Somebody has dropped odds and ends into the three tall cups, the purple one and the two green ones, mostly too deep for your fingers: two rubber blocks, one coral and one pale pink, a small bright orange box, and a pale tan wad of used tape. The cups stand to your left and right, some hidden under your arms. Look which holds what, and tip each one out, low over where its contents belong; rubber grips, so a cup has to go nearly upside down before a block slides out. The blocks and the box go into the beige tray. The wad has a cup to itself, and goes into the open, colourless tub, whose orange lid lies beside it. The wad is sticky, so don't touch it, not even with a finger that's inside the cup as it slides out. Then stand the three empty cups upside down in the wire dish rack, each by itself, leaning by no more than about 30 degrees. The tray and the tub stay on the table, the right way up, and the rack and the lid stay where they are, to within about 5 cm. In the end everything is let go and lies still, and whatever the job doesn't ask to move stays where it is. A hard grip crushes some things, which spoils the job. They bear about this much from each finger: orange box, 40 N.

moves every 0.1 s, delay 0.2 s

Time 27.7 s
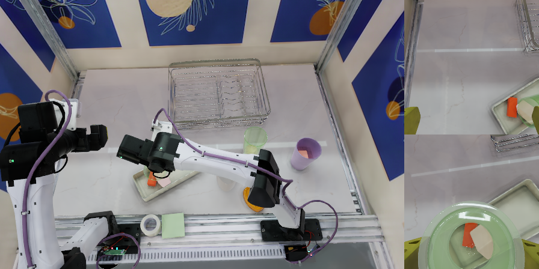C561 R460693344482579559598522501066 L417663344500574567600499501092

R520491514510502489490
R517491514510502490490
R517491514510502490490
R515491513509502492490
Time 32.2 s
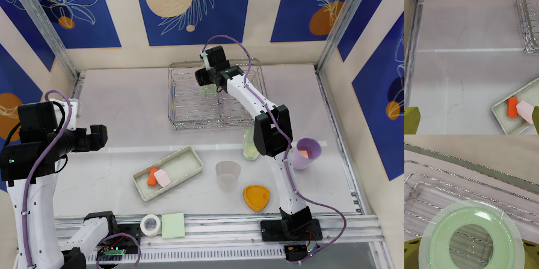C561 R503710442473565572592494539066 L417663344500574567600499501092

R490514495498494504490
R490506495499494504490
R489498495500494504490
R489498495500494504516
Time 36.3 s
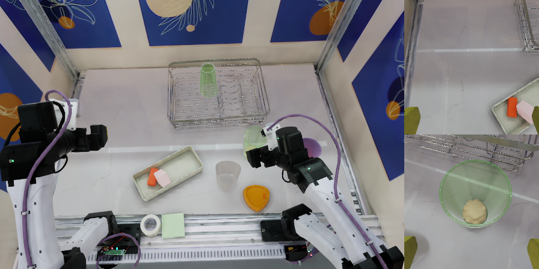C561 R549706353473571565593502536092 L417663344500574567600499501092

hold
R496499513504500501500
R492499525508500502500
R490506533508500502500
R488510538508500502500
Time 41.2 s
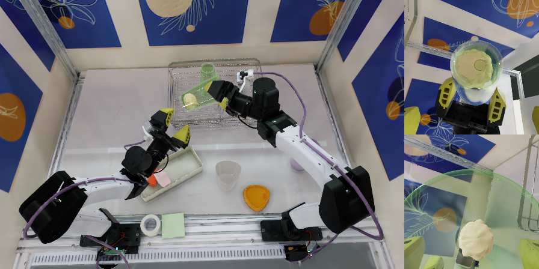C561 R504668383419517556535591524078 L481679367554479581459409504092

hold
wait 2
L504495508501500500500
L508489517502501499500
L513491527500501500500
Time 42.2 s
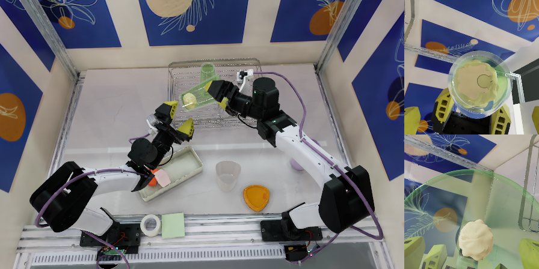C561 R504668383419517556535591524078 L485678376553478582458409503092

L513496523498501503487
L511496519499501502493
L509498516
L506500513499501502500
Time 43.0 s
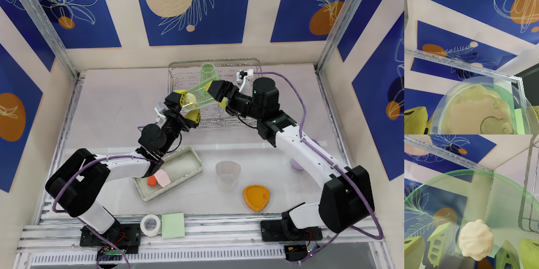C561 R504668383419517556535590524078 L490676383553479582458409503080

L501496501501501500460
L501497501500502501460
L501497501500502501460
L501497501500502501460
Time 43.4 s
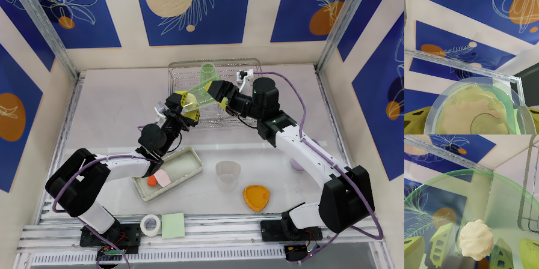C561 R504668383419517555535590524078 L490676383552478582457410503066

R500501500499500500516 L501498501
R501501500499501500516 L501498501
R501501500499501500514 L501498501
R501503500 L500494501
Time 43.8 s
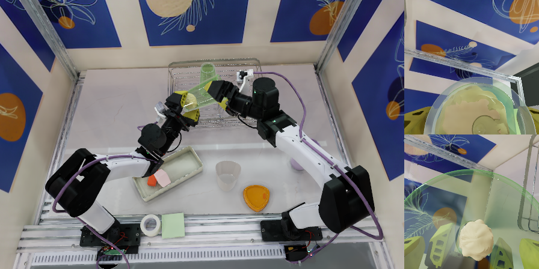C561 R504668383419517556535590524092 L490677383554479582459409504066

R501503500 L500494500
R501503500 L500494500
R514510487496499498500 L500495500
R526516473493498496500 L500495500
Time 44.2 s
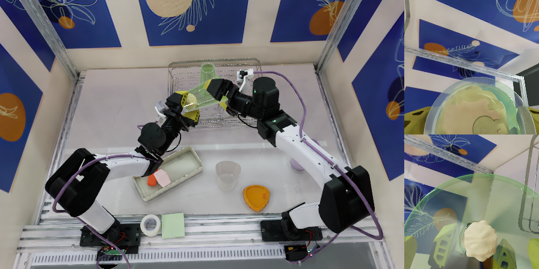C561 R504668383419517556535590524092 L490677384554480581459409505066

R542519462492499494500 L499495500
R552520456493500492500 L498494499
R559534459493505484500 L498492499503499498490
R562551463492509476500 L498492499503499498490
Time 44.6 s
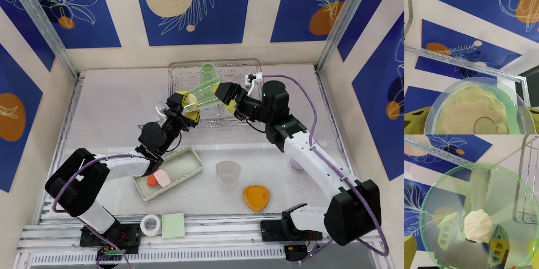C561 R515666376421519558537590522092 L490678384555481581460409506066

R561566465489511469500 L497490486505505497490
R562572466488513466500 L496488472507510495490
R563572466488514464500 L495503456505516497490
R565570465488514464500 L494521447502520499490
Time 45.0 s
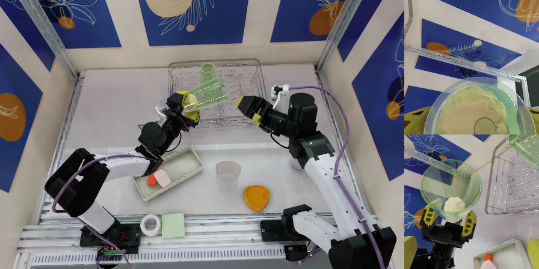C561 R533672367433533567557580517092 L490676382557479579459409505066

R565566464488514464500 L495540444497522503490
R565564463488513464500 L496547444495523506490
R564561463487513464500 L496548445493522508490
R564558463487513464500 L495546446492521509490
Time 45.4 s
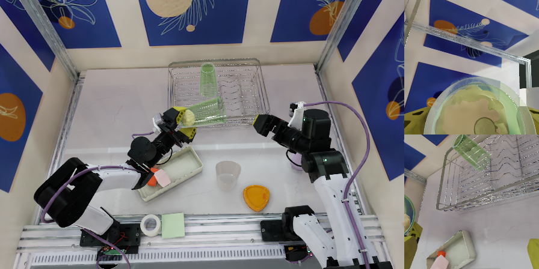C561 R552683359458551575581559504092 L488686367571484568465408515066

R562554465487513465500 L494537455493517507490
R561552467488513466500 L492533464494512506490
R557551469487512469500 L494525477495508505490
R553549471487511472500 L496519486496505504490
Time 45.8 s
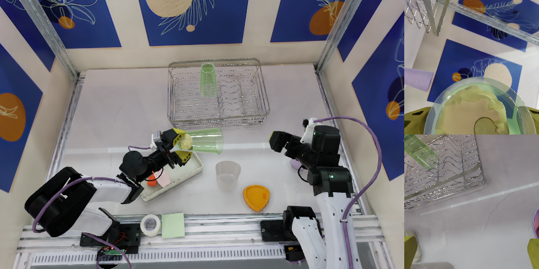C561 R569693351489562578594531489092 L486696353583493556475407526066

R542546475487510478500 L497513492497503503490
R532543477488508484500 L497513494497501503490
R519533483490505490500 L497515495497501503490
R512524488492503494500 L497515495497500503490
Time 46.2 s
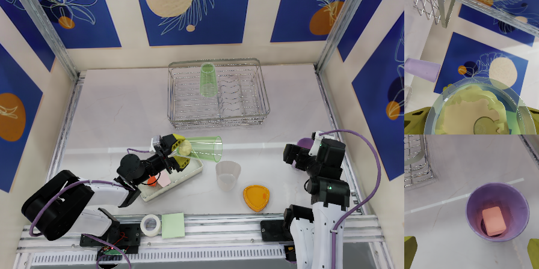C561 R582702345512566574597509477092 L486697351585494553476407527066

R507518491493502496500 L498514496497500503490
R505517492494501498500 L499510498
R504517492494502498500 L500506499
R504517492494502499500 L500505500
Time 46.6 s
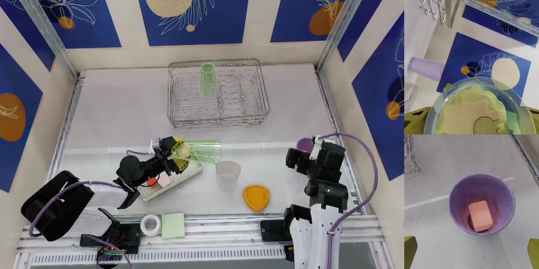C561 R584704344516567573597504475092 L485699350585496553478407529066

R502515493495501499500 L500504500
R501510494496501499500 L500503500
R500506496 L500503500
R500503497 L500503500
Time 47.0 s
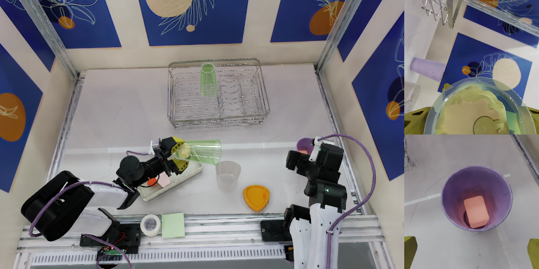C561 R585707343518569570596502474092 L485700350585497553478407529066

R500502498 L501502500
R499502499
hold
hold
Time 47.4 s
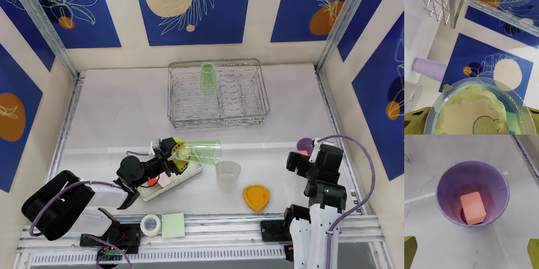C561 R586708342519570569596501473092 L485701350585498553479407530066

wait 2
R503500514504500500500 L500509499504501508490
R506500527507500499500 L500518497508503516490
R508506536508500499500 L501518496513504522490
R510508540509499498500 L502511495518506524490
R509508539509499498500 L505498497521506523490
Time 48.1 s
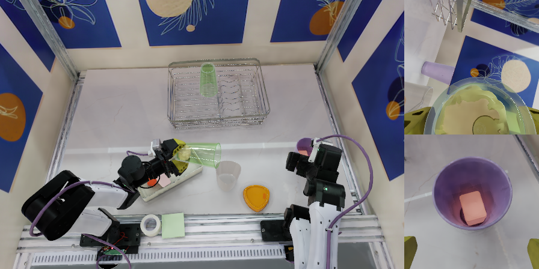C561 R586712345519571568596501473092 L485706349585507552491404527066

R509507537509499498500 L509488500523506522490
R508504533509499499500 L512482501523506521490
R507504529508499499500 L513480501522506520490
R505501524507499499500 L512481500519505520490
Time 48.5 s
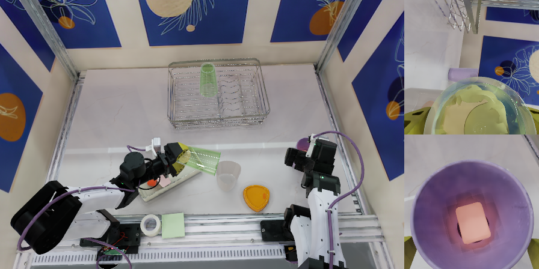C561 R588720352518572567596501473092 L486706349585516550514401507066

R503500521506499499500 L511481501518504520490
R502498516506499500500 L511480500517504520490
R502498512505500500500 L511481499517504521490
R501497507503500500500 L511481498516504521490
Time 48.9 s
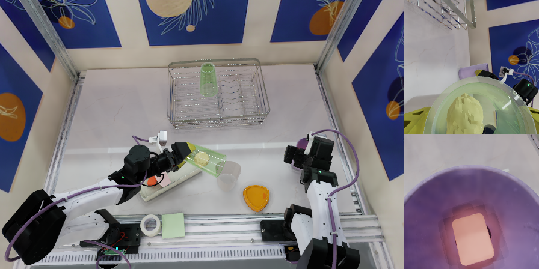C561 R589724356518572567596501473092 L490700348585523548532406489066

R501497504 L511480497516503522490
R501496504502500500460 L512484498514503523490
R501497504502500500460 L512488499513503524490
R501496504502500500460 L513490499512503524490
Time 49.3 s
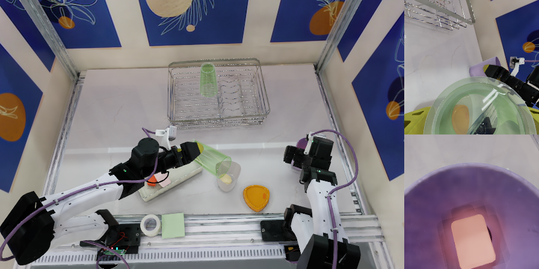C561 R589725356518572567596501473080 L496696346582533547549417473066

R501496504502500500460 L513492499511503525490
R500487502501500501460 L514493497511503526490
R499479500499500502490 L514490498512503526490
R499465499 L513492497513503526490
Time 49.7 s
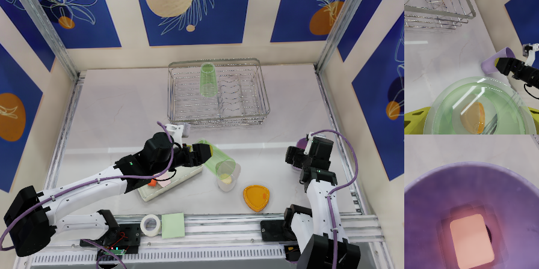C561 R589725356518572567596501473080 L502692345576546546564434461066

R499452500499499501490 L512494497513503527490
R500442507504499500490 L511495496513503528490
R501441510507499499490 L510494496512503529490
R501459507506499499490 L510492495512502529490
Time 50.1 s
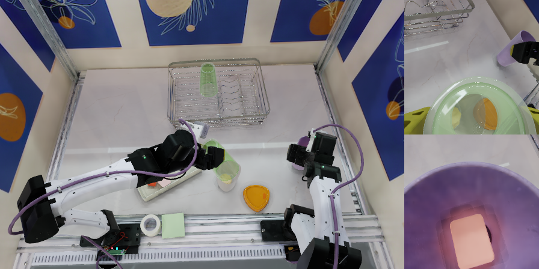C561 R589715355518575564596501473080 L510690343566558548575456450066

R500475504504499500490 L509490494512502528490
R499484503503499500490 L512486494511501522490
R499484504504499500490 L514482495509501516490
R500482506505499499490 L506486499506499510490
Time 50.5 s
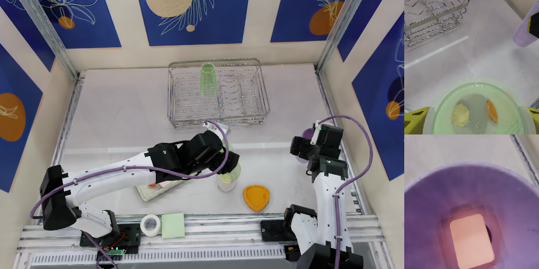C561 R589710356518574565596501473080 L518687339554567551579481442066

R501481507506499499490 L499491502504498507490
R500482507506499499490 L492497503502497505490
R500487506505499499490 L493498502502498504490
R500493504 L496496502502498503490
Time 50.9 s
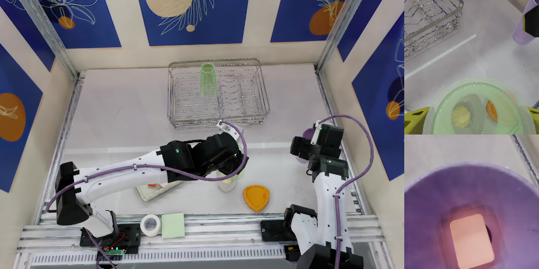C561 R589707356518573566596501473080 L520684338550569553579488440066

R500497503 L497495502502498502490
R500497503 L498495502
R500497503 L499497501
R500498503
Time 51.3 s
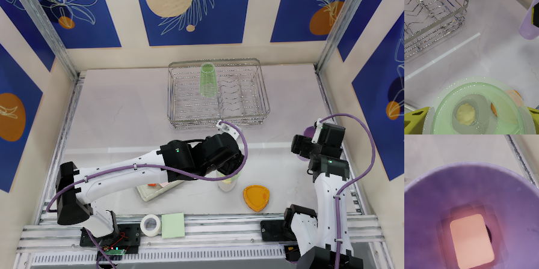C561 R590706356518572567596501473080 L520684339548569554580491441066

R500498503
R500498502
R500498502
hold
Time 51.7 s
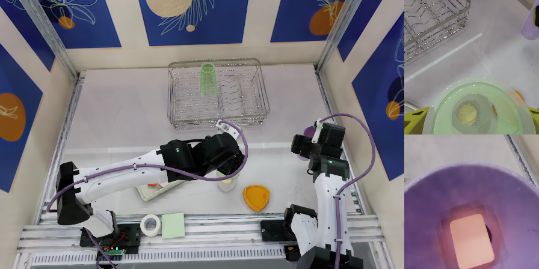C561 R590706357518572567596501473080 L519684339547569555581492441066

hold
hold
hold
hold
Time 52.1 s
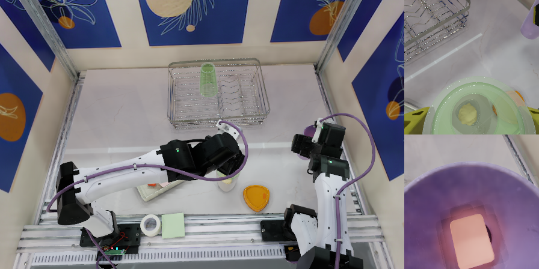C561 R590705357519571568596501473080 L519684339547569555581492441066

L497498512499501501490
L493497525498501503490
R483494510504498509490 L486492544499500504490
R465488521508495518490 L479489559499499505490
R446482528509491525490 L475489566500499505490
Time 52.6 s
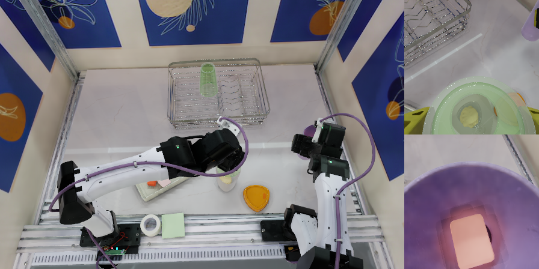C561 R589705357518571568596502473080 L518681345546569555581492442066

R435479531509489530490 L476489566500500504490
R431477529507489531490 L476493565500501504490
R430475527506489532490 L475494565500501503490
R429472525505489532490 L474496566500501502490
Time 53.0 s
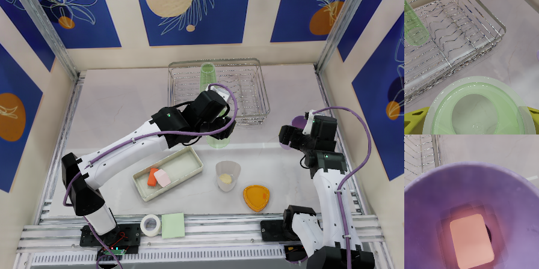C561 R572699366492565575596526487080 L510676370539569561586496449066

R429471524504488532490 L473497567501501501490
R429468522503488531490 L474496569504501499490
R429466521503488531490 L475495571506502498490
R430464519503487531490 L476499570507502497490
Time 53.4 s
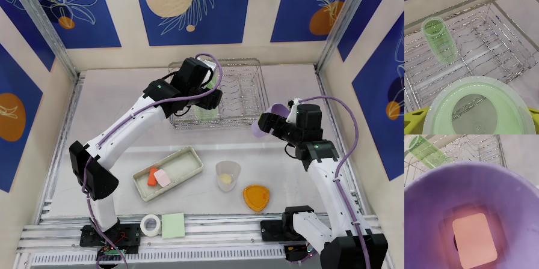C561 R551691373464556575585552502080 L499674394534568566589500455066

R430462518503487530490 L476500571508502496490
R432461517502487530490 L479506564507501496490
R432458516502487529490 L482509558507501496490
R434459514502487528490 L489522544504502496490
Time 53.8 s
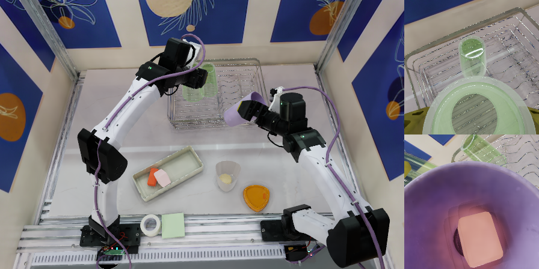C561 R527680379438539568564575515080 L487678418529566570592502460066

R436459512502487527490 L493532533501503497490
R444470509500488522490 L499535524500504497490
R453479507499490517490 L501540519499504497490
R470487504499494511490 L503543515498504497490
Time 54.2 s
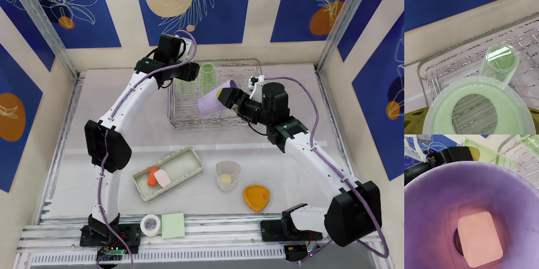C561 R509672382423523559544587522080 L483687427528566570592503461066

R483492502499496507490 L503543513499503496490
R492495501500498505490 L502540511500503496490
R494497502500499503490 L501538510500502496490
R495499502 L501527509502502496490
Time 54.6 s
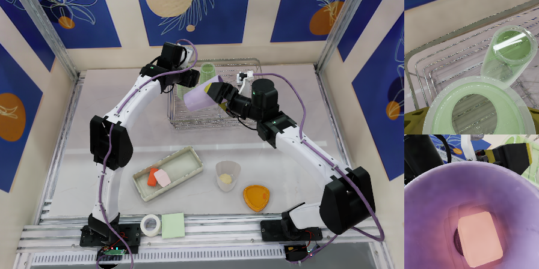C561 R505669383420519557538590523080 L483699428528569567592502460066

R495501501 L500518508503502495490
R496501501 L500518506503502496490
R496500500 L499519505502502496490
R498499500 L499517505502502496490
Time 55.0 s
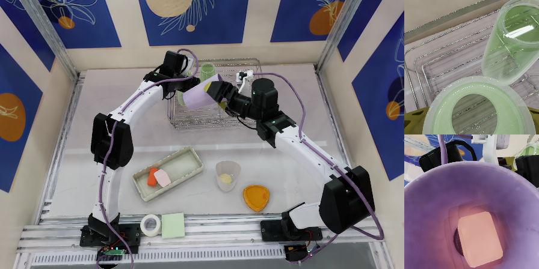C561 R504669383419518556536590523080 L483707428527570566592502460066

L499514505502502496490
L499511505502502496490
L499511504501502496490
L498512503500502497490
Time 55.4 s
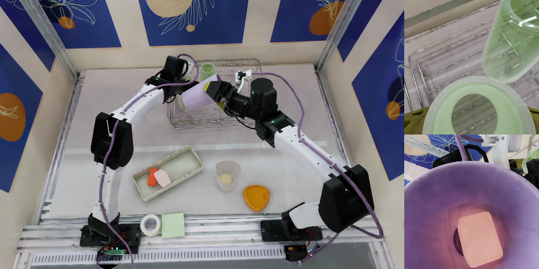C561 R503669383419517556536590523080 L483711428528569566592502460066

L498513501499502497490
L499506501500502498490
L500500501
L500500500500502498515
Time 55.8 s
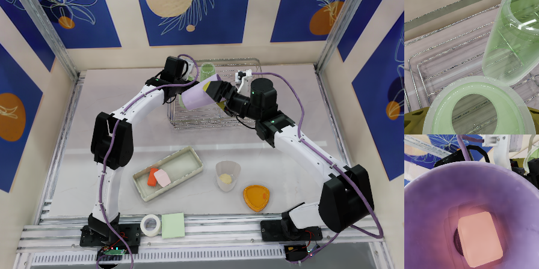C561 R503669383419517556536590523080 L483711429528569567592502460066

L500500500500502498515
L500500500500502498514
hold
hold
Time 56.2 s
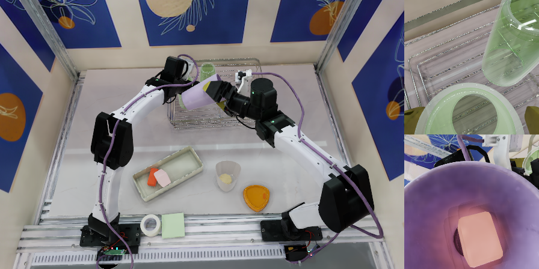C561 R503669383419517556536590523080 L483711429528569567592502460080

hold
L493485488
L485471476499501498500
L481455467500499494500
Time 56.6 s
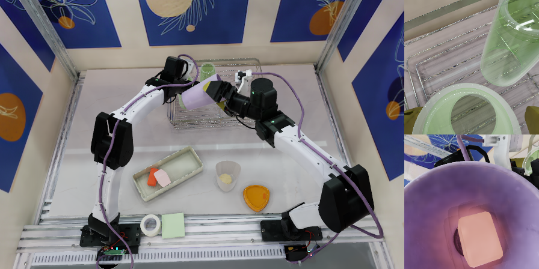C561 R503669383419517556536590523080 L484711429530569566591501459080

L482437464502498490500
L485438475504495479512
L486451485504492471512
L485473492500490466507
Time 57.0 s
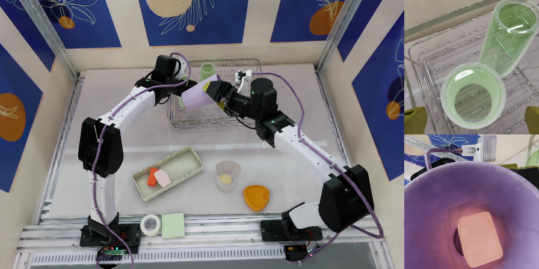C561 R503669383419517556536590523080 L479696420534564569591495459086

L486484494499489463500
L489481490499490461500
L492472485501491460500
L494461481503492459500
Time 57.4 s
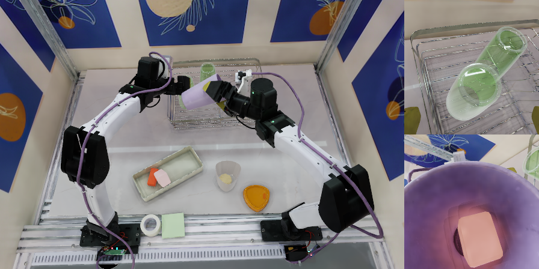C561 R503669383419517556536590523080 L472696417543555571590467471092

L495457478503492459500
L496458474503492459500
L497460472502492459500
L499463468501493459500
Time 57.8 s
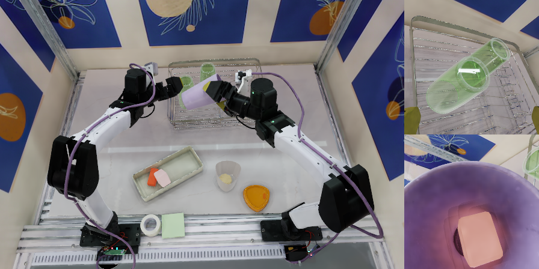C561 R503669383419517556536590523080 L469691410552539576575437481092

L500463466501493459500
L500462464502493459500
L501462464502493459500
L503463463502493459500
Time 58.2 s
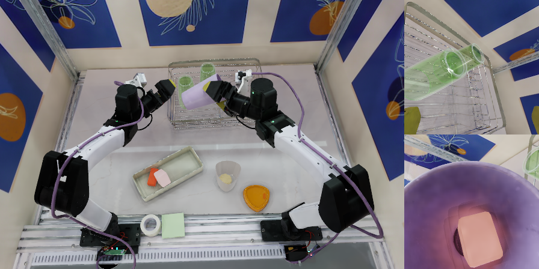C561 R503669383419517556536590523080 L467687400556522580549414489092

L502465463502493458500
L503468463501494458500
L503470463500494458500
L507473464499496458500
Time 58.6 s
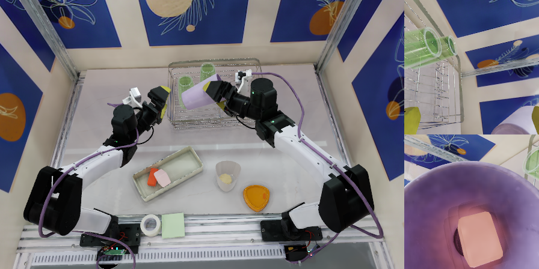C561 R503669383419517556536590523080 L469682388557503582516402492092

L509476464498497458500
L513482466496498462500
L515486467495500465500
L515491472495501473500
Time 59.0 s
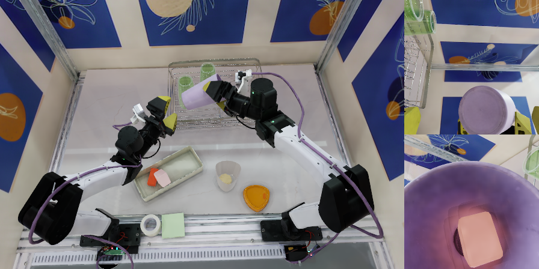C561 R503669383419517556536590523080 L476680376556488582482402497092

L513499476495502480500
L506503487495500488500
L500504494496498492500
L496502499498497495500
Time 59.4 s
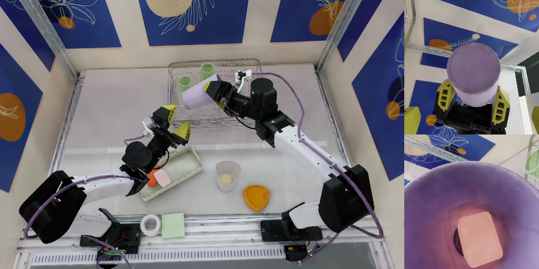C561 R503669383419517556536590523080 L483678367557479580463407503092

L496503499498498496500
L498505498498499498500
L498506498
L499505498
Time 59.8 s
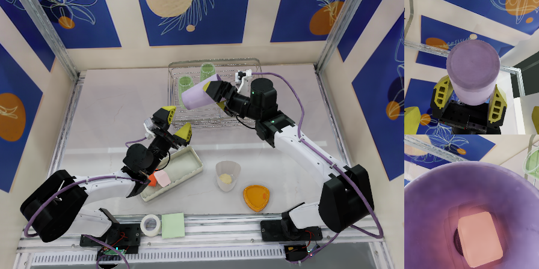C561 R503669383419517556536590523080 L482677368555478581460408502092

L499503498
hold
hold
hold
